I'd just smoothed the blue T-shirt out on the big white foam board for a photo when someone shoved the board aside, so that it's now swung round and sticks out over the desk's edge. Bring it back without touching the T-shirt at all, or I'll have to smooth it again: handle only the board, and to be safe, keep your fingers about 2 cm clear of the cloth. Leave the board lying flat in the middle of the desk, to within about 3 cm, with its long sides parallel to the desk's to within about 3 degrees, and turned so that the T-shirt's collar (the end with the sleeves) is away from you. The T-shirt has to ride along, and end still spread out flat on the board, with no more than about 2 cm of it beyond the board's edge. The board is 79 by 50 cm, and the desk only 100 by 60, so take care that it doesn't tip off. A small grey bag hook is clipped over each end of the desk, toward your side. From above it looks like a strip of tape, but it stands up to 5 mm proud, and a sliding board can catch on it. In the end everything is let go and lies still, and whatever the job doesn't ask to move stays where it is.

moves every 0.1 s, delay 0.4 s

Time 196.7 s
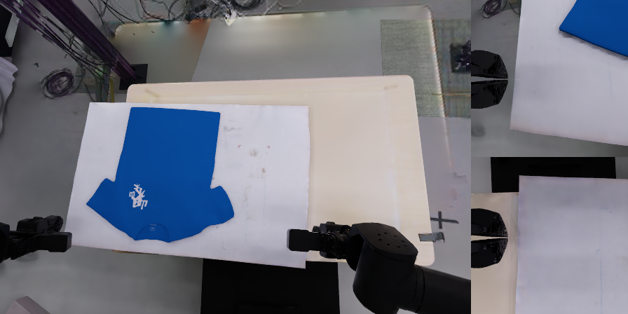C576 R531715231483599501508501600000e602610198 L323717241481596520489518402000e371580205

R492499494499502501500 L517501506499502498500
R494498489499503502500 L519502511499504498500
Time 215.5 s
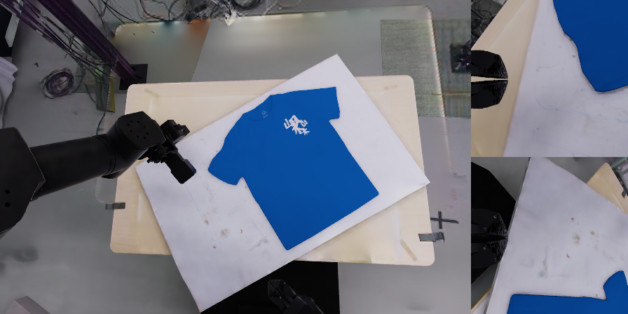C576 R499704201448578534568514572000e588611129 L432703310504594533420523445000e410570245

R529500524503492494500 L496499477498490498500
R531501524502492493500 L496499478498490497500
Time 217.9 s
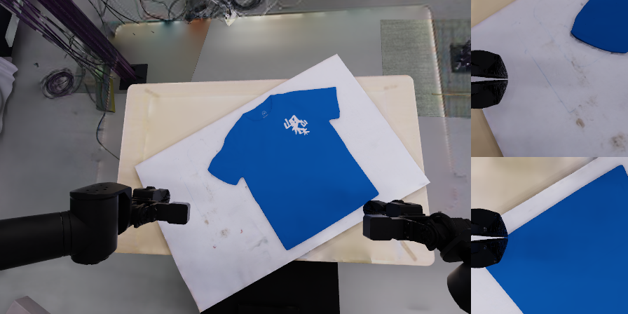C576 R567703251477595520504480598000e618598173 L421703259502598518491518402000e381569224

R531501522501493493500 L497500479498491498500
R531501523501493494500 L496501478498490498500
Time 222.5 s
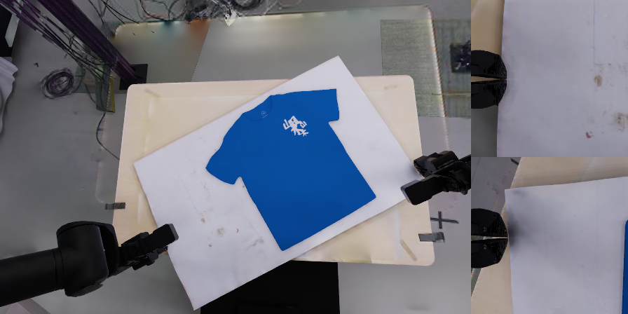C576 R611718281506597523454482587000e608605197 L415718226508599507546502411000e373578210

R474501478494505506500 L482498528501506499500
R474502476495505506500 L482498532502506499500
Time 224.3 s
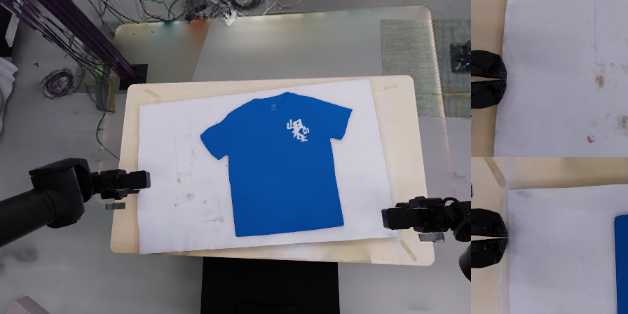C576 R592718246495600504496496600000e615602176 L390718273503600509507509401000e383578224

R490500490 L513499512501503499500
R490500491500501502500 L513499510501503499500
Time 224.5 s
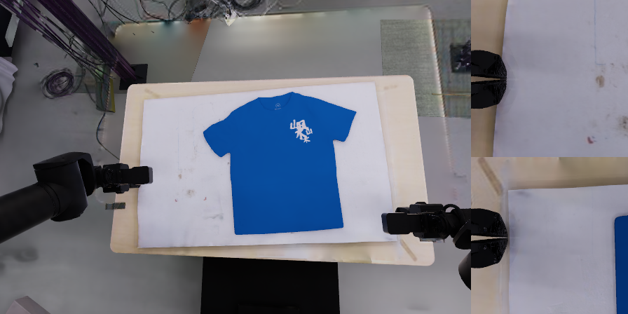C576 R592718244495600505498495600000e616601175 L391718277502599510504510401000e385578226

R490500492 L513500508500503499500
R490499493499500503500 L512500508
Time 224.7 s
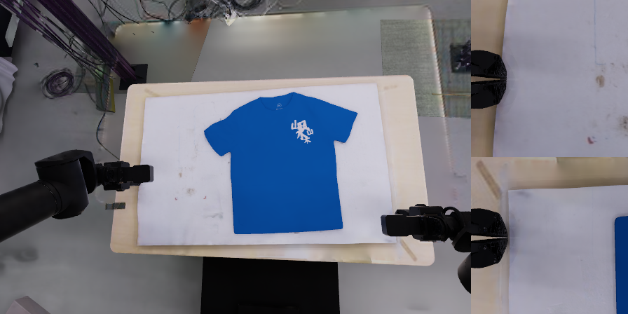C576 R592718242496600505500495600000e616601174 L391718279502599511502511401000e386579226

R490500493499501503500 L513500508501503498500
R490500494 L513500507501503499500
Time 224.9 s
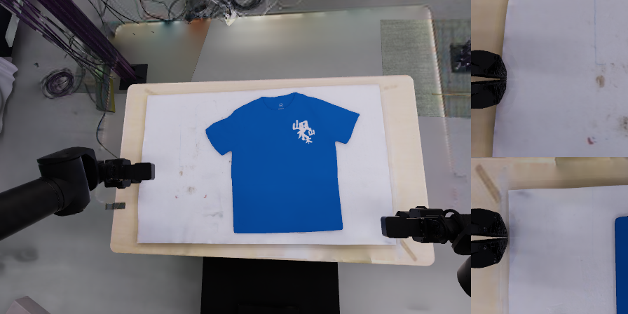C576 R592718241496600505501495600000e616600173 L392717280501599511501511401000e387579227

R490499494 L512500506
R490499495 L512500505
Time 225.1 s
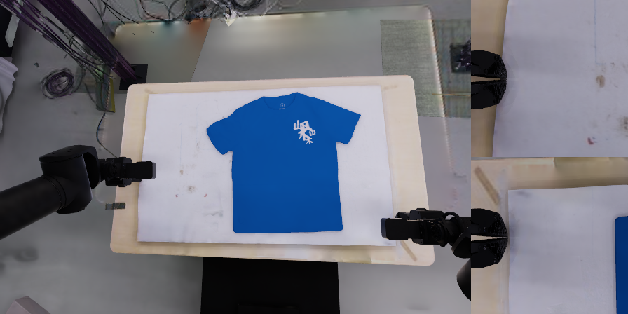C576 R592718240496600505502495600000e616600172 L392717282501599511500511401000e388579228

R490500497 L511500503
R490499498 L511500502
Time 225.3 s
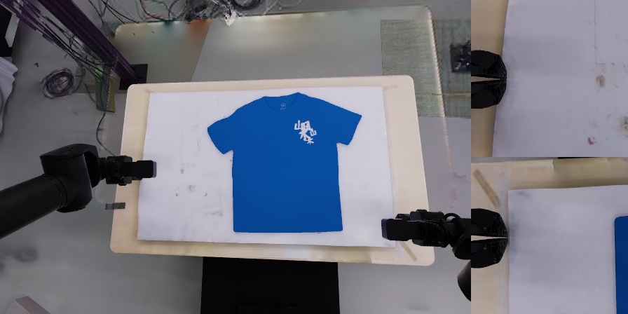C576 R592718239496600505503495600000e617600172 L393717283501599512499512401000e388580228

R490499498 L511500501
R491499498 L511500501
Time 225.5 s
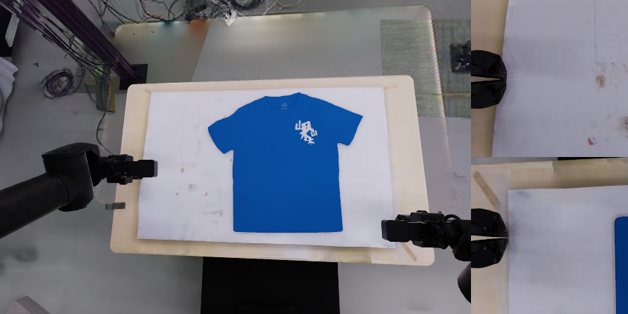C576 R592718239496600505504495600000e617600172 L393717284500599512498512401000e389580229

R491499498 L511500501
R491499499 L511500501
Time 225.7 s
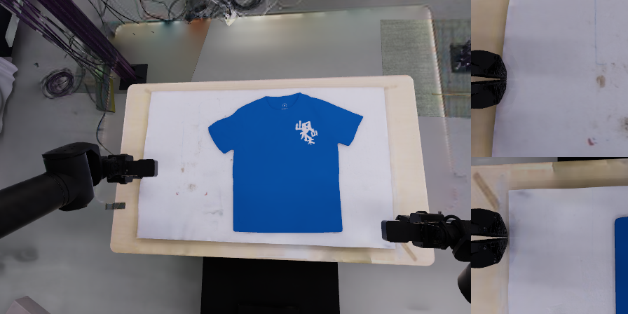C576 R592718238495600505504495600000e617599172 L393718284500599512498512401000e389580229

R491499499 L511500501
R498499499 L504499501
R506498499 L496499501
R512490499 L489491500
R518483500 L482483500
R513469501500500499540 L486468502500500500540
R507459501500500499540 L493458502500500500540
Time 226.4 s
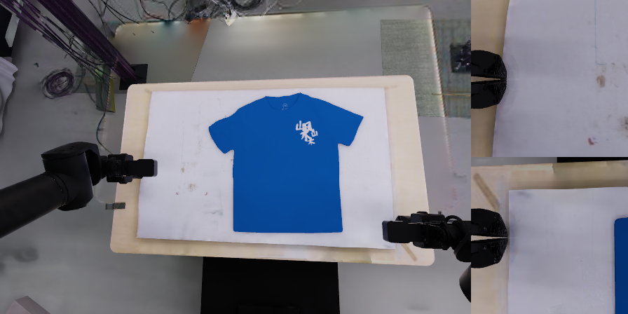C576 R592718238494600505503495600000e617599171 L393717284502599512498512401000e388580229

R503453501500499500540 L496453503501500500540
R504454501501499500540 L496453502501500500540
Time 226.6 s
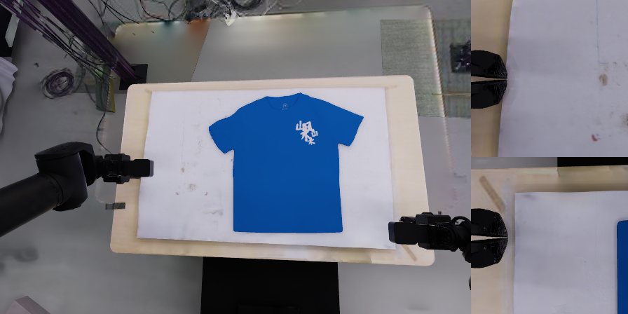C576 R594715238493600504503496600000e619596171 L391715284502599512497512401000e387578228

R504460500501499500540 L496459502500500500540
R503466499500499499540 L497464503501500500540
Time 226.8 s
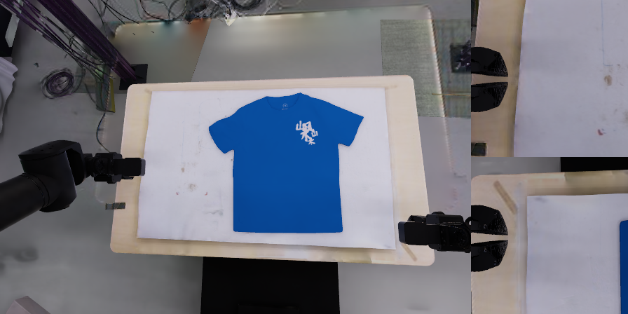C576 R597709238494600504504496600016e622590171 L388709284502599511497511401016e383574225

R502481499499499499530 L498480502501499500530
R500493500499499500517 L499493501500499500518
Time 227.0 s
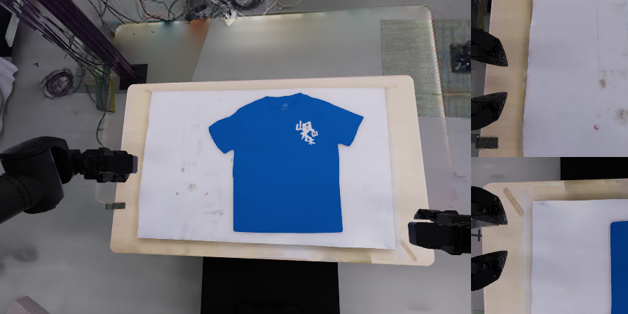C576 R598699238493600505504496600043e625580173 L387700284502599512497512401043e380568222

R499500498499500500507 L499499499499500500508
hold
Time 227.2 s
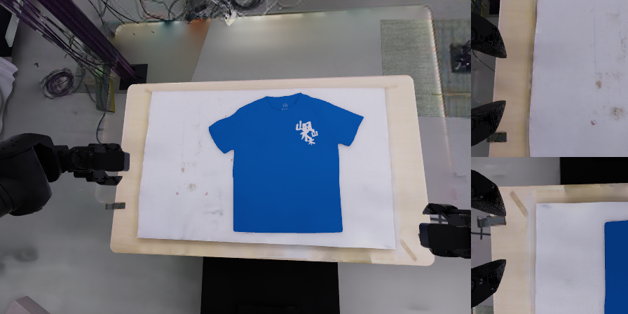C576 R598692238493600505504495600069e627570175 L387692284502599512497512401068e377563219

L499499501
L499499501
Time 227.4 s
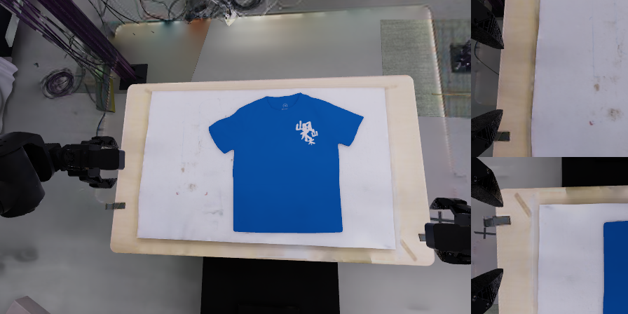C576 R599689238494600505503495600088e628566177 L387689284503599512497512401088e375561217

hold
hold
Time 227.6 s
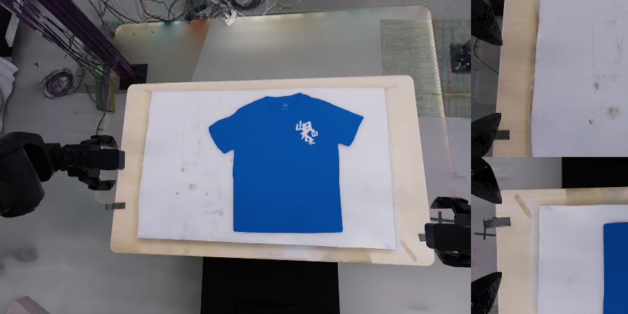C576 R599689238494600505503496600093e628566177 L387689284503599512497512401093e375561217

hold
hold
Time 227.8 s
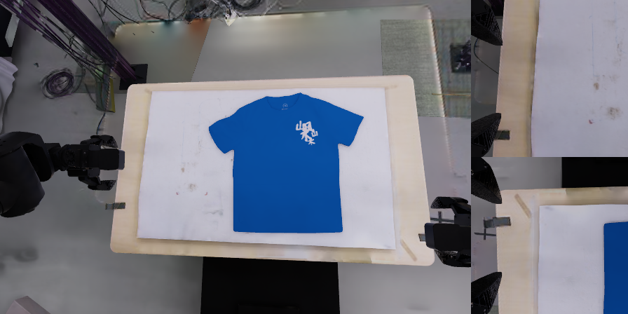C576 R599689238494600505503496600093e628566177 L387689284503599512497512401093e375561217

hold
hold
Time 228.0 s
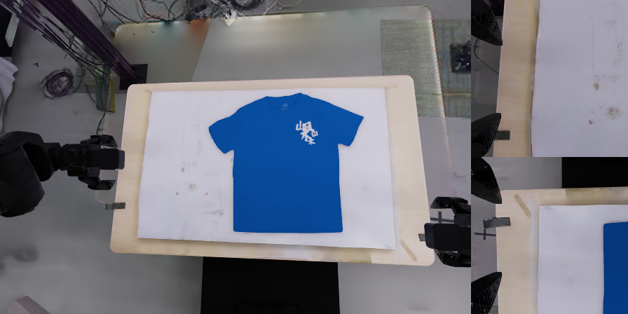C576 R599689238494600505503496600093e628566177 L387688284503599512497512401093e375561217

hold
hold
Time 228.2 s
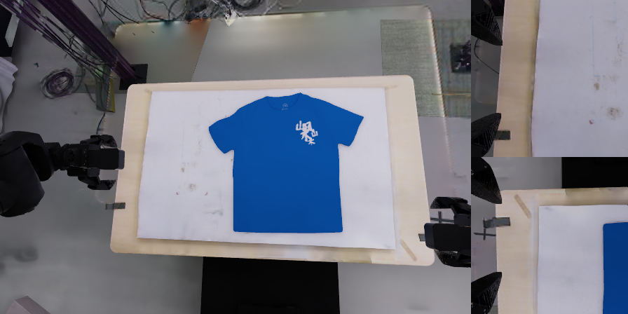C576 R599689238494600504503496600093e628566177 L387688284503599512497512401093e375561217

hold
hold
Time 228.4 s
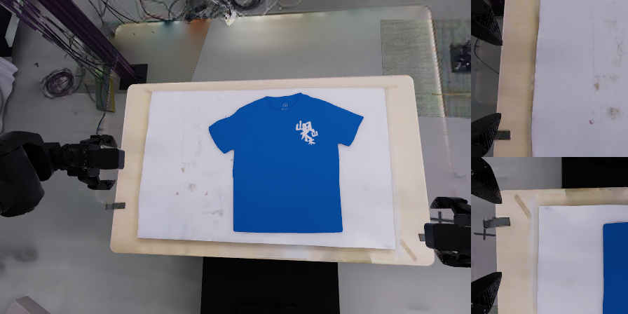C576 R599689238494600504503496600093e628566177 L387688284503599512497512401093e375561217

hold
hold
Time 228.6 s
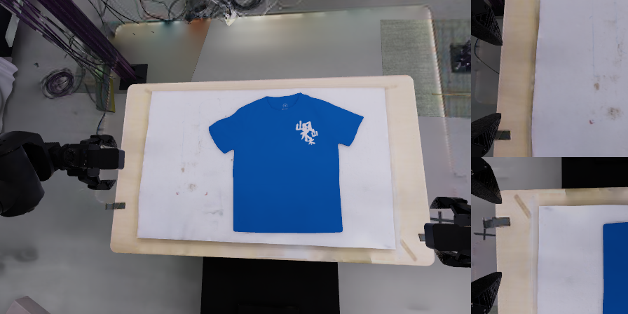C576 R599689238494600504503496600093e628566177 L387688284503599512497512401093e375561217

hold
hold
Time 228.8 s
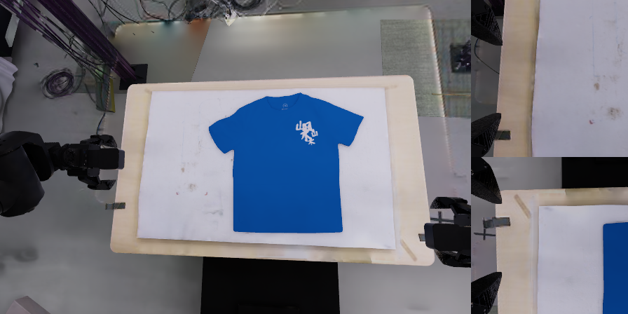C576 R599689238494600504503496600093e628566177 L387688284503599512497512401093e375561217

done
